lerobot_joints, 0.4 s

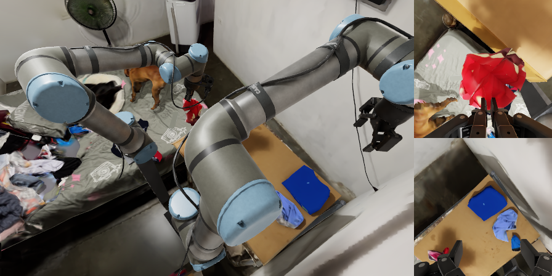R joints -103 -100 -63 -107 92 33, 502 -489 431, 0 1 -100, -72 -69 -1, 87. L joints -89 -73 -126 -73 105 54, 337 182 188, -3 24 -97, -80 -59 -12, 9. Camera -80 -450 939, 36 43 -83, 77 -64 1
{"right_j1.pos": -103.1, "right_j2.pos": -99.9, "right_j3.pos": -63.5, "right_j4.pos": -107.4, "right_j5.pos": 91.7, "right_j6.pos": 32.9, "right_grip.pos": 99, "left_j1.pos": -88.9, "left_j2.pos": -72.6, "left_j3.pos": -126.2, "left_j4.pos": -73.1, "left_j5.pos": 105.5, "left_j6.pos": 53.8, "left_grip.pos": 10}

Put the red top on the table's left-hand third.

{"right_j1.pos": -103.1, "right_j2.pos": -99.9, "right_j3.pos": -63.5, "right_j4.pos": -107.4, "right_j5.pos": 91.7, "right_j6.pos": 32.9, "right_grip.pos": 100, "left_j1.pos": -109.6, "left_j2.pos": -80.0, "left_j3.pos": -120.9, "left_j4.pos": -76.3, "left_j5.pos": 103.8, "left_j6.pos": 32.4, "left_grip.pos": 0}
